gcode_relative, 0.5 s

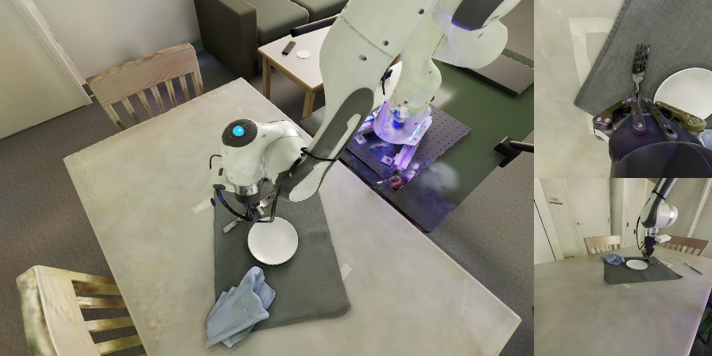R 577 -58 21, -3 -2 -100, -2 100 -2, 9. Camera 762 260 736, -34 -44 -83, -79 61 0

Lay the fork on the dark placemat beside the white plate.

G91 G1 X0.2 Y0.2 Z-0.2 A-0.1 B-0.2 C-0.1 S0.2
